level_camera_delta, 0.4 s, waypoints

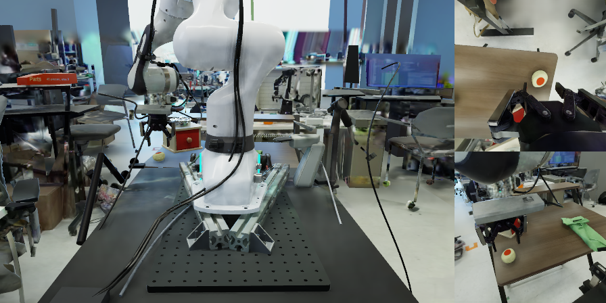R -281 347 1339, 0 100 0, -100 0 2, 70. Camera 413, 0 27 96, 100 0 0

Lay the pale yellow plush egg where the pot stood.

R498532499500500500500
